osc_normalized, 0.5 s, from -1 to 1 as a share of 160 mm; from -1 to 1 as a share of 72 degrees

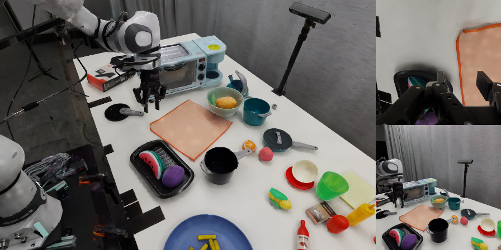R 468 195 120, -18 -28 -94, 96 15 -23, 48. Camera 285 -463 690, 33 63 -71, 88 -47 0

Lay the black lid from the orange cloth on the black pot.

[-0.293, 0.719, -0.016, 0.210, -0.038, 0.460, -0.09]
